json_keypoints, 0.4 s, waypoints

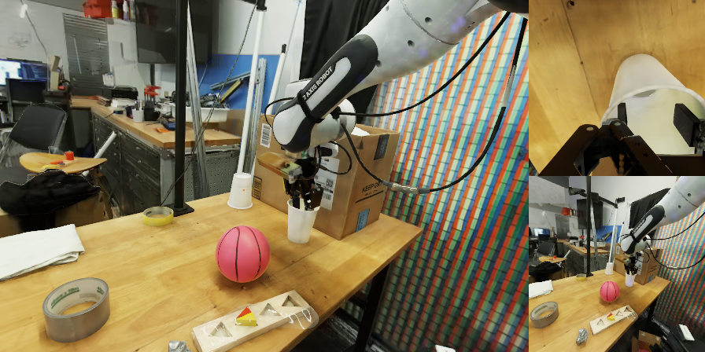R 555 -234 87, -4 -17 -98, 98 -20 0, 45. Camera 139 362 404, 66 -69 -30, -69 -71 10
{"arm": {"points": [559.6, -213.0, 205.1, 523.2, -227.0, 87.1, 586.9, -240.0, 86.9]}}

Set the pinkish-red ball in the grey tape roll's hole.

{"arm": {"points": [554.4, -199.5, 262.9, 518.1, -213.0, 144.6, 582.7, -226.1, 144.7]}}
